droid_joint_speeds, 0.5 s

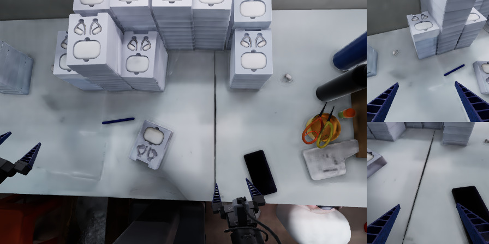R joints 49 -49 7 -119 -25 -3 -81, 206 -341 96, 81 17 -56, 20 -98 -1, 103. L joints 24 37 26 -143 57 58 98, 344 305 267, 79 -25 -57, -30 -95 -1, 103. Camera 328 -237 868, 12 9 -99, 2 -100 -9

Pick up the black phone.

[-0.47, -0.45, 0.51, 1.26, 0.09, -1.16, 0.49, 0.00, 0.00, 0.00, 0.00, 0.00, 0.00, 0.00, 0.00, 0.00]
